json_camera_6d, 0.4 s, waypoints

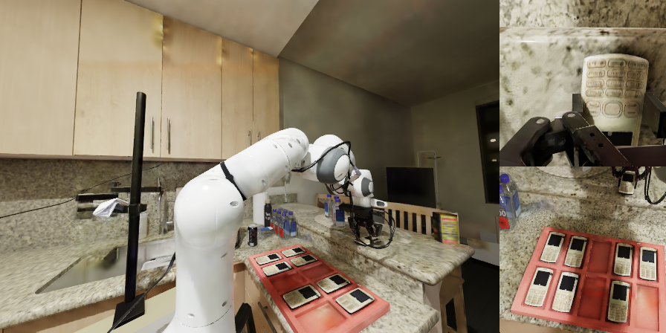R 572 363 695, 1 100 -6, -41 6 91, 55. Camera 467, -1 -100 5
{"arm": {"position": [0.572, 0.363, 0.695], "rotation": [-0.913, -0.012, -0.408, -0.408, 0.057, 0.911], "gripper": 0.055}}

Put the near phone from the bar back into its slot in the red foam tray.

{"arm": {"position": [0.544, 0.323, 0.677], "rotation": [-0.913, -0.012, -0.408, -0.408, 0.057, 0.911], "gripper": 0.040}}
